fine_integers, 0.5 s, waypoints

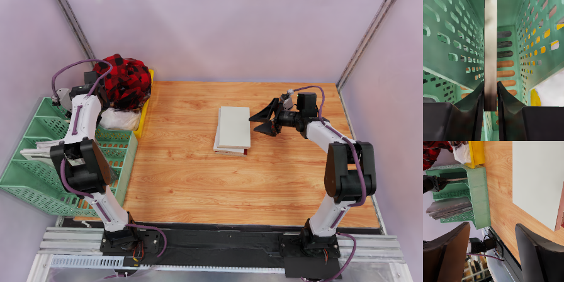R 403 -129 162, 40 84 -37, -8 -37 -92, 55. L 353 493 180, 5 74 -67, 99 -13 -7, 11. Camera -168 13 939, 53 2 -85, 3 -100 -1
40260,-12913,16219,-19386,3497,-3483,5545,35298,49350,18016,-18553,-15779,-7601,1064

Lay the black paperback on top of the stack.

42004,1503,20123,-20530,-60,-9005,5610,34047,41843,26963,-20881,-14024,-9409,0
